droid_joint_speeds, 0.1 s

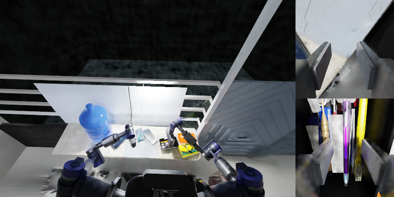R joints 145 -79 -127 -55 38 97 -64, 529 -161 58, 0 0 -100, 98 22 0, 34. L joints 47 75 -42 -95 -44 110 -12, 436 222 162, 0 1 -100, -84 -55 -1, 30. Camera -116 64 1354, 70 1 -71, 3 -100 1

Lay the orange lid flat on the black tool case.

[0.04, 0.03, 0.04, -0.16, 0.01, 0.18, 0.03, 0.62, 0.00, 0.00, 0.00, 0.00, 0.00, 0.00, 0.00, 0.67]
